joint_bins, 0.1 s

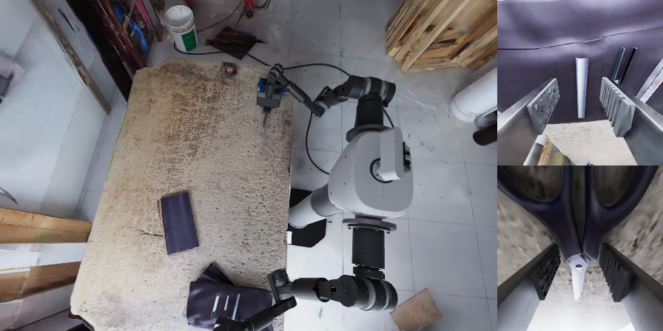R joints -86 68 118 -99 29 117 71, 428 -533 16, -1 17 -98, -100 0 1, 42. L joints -115 -80 65 -96 -9 128 -63, 429 650 113, -2 -18 -98, 100 -9 0, 43. Camera 419 311 1436, 5 -30 -95, -99 -16 0

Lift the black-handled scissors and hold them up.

128 128 128 126 128 130 129 0 128 128 128 128 128 128 128 140
